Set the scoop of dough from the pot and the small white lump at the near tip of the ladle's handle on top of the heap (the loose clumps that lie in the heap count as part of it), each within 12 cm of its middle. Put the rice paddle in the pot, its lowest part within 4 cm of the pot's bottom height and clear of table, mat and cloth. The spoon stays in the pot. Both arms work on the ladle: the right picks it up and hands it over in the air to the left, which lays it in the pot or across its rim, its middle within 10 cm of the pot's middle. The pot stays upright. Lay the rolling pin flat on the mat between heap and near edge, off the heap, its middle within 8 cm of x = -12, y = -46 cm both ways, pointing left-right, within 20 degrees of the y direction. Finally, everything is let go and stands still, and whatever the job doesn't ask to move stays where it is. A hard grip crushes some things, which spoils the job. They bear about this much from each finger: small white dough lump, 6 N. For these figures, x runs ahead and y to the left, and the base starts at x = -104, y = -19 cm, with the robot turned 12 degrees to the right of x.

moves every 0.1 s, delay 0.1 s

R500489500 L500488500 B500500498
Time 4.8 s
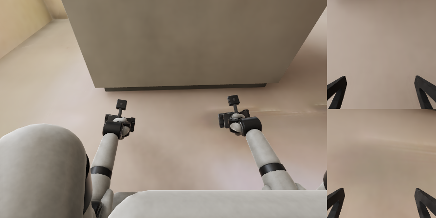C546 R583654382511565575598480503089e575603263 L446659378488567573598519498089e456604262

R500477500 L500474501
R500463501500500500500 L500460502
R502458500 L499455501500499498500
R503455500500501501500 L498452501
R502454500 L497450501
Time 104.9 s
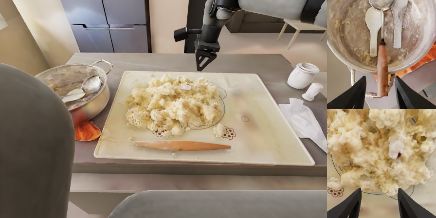C546 R533578379486599501508501600046e579514300 L387568346525586545587500450038e415505247

hold
hold
hold
hold
hold
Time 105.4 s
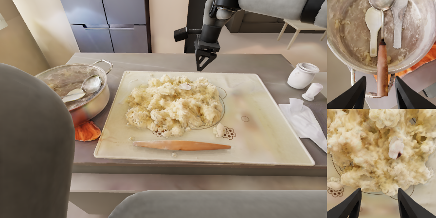C546 R533578379486599501508501600046e579514300 L387568346525586545587500450038e415505247

done
